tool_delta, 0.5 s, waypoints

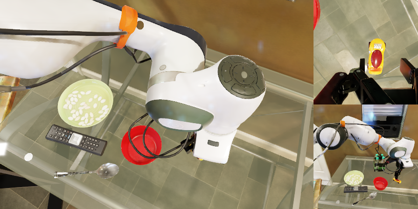R 126 571 168, 3 100 3, 85 -4 52, 59. Camera 633, 0 89 45, 100 0 0

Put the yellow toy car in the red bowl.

R491495547505495506499
